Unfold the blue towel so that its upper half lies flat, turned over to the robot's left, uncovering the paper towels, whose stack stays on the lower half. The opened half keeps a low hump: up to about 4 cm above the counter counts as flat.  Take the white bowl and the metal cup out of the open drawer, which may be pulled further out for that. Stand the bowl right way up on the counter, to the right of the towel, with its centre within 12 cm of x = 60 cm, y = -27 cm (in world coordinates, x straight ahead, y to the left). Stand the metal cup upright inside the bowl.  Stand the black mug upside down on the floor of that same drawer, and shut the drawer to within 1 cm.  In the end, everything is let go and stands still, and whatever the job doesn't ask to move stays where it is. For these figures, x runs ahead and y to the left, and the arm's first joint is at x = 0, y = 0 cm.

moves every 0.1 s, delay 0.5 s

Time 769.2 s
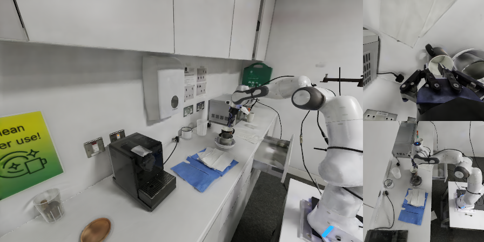C522 R599623531480598506483502402036e657540417

R492489501497496506500
R492489500498496506500
R493489500498496505500
R493489500498496505500
R495491501498497504500
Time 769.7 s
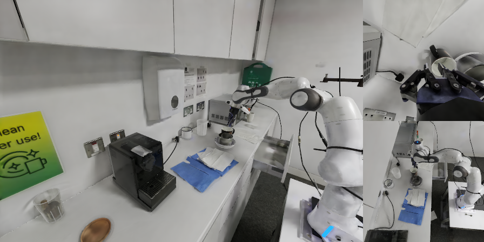C522 R600624534479598505489502401036e658542420

R497495501499498503500
R498498501
hold
hold
hold
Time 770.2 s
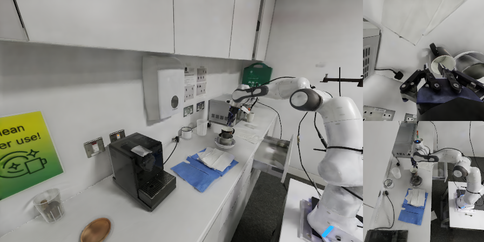C522 R599622534476597503491501400036e658543421

hold
hold
hold
R498509500
R495516501
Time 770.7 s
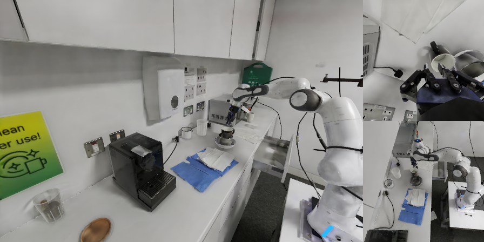C522 R598621534474597502493500400036e658544422

R495517501
R494520501
R493519503
R494518503
R495516503
R496513503
R497512502
R498512502
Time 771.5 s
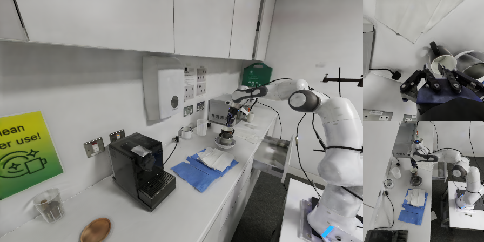C522 R597625534474596500493498400036e658545423

R498512502
R498513501
R499510501502501498500
R500508501502501498500
R501505501503501498500
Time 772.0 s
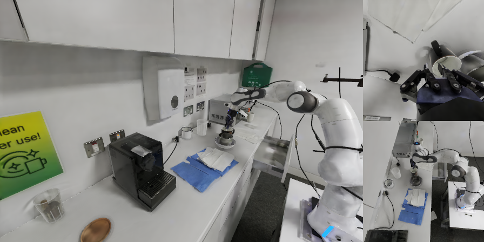C522 R595630534473596499493498400036e657547424

R501504502503501498500
R501504502503501498500
R502504500502501498500
R503503499
R503501499
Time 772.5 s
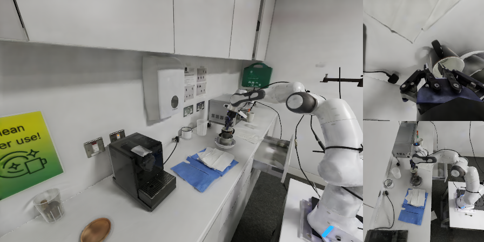C522 R594632534473596499493497400036e657548425

R503499499
R503497498
R502497498
R501497498
R501499498
